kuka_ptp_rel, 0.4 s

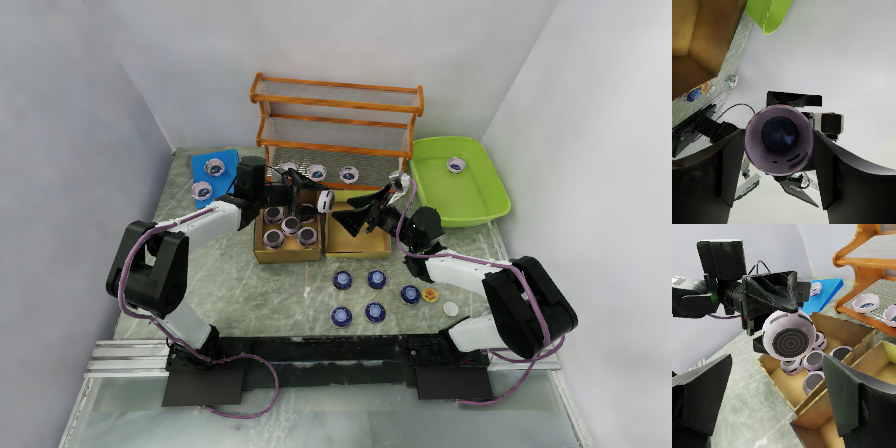R joints 27 82 29 63 -28 33, 306 -40 236, 56 81 16, 77 -44 -46, 87. L joints -20 97 58 11 50 -94, 344 20 213, 28 -91 -29, 49 -12 86, 64. Camera -129 6 854, 53 -3 -85, -2 -100 2

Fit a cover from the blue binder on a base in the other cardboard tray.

R: PTP_REL {A1 -0.06, A2 0.30, A3 0.18, A4 0.29, A5 0.14, A6 0.18}
R: GRIP(87.8)
L: PTP_REL {A1 0.23, A2 0.05, A3 0.22, A4 -0.32, A5 -0.12, A6 0.07}
L: GRIP(50.2)
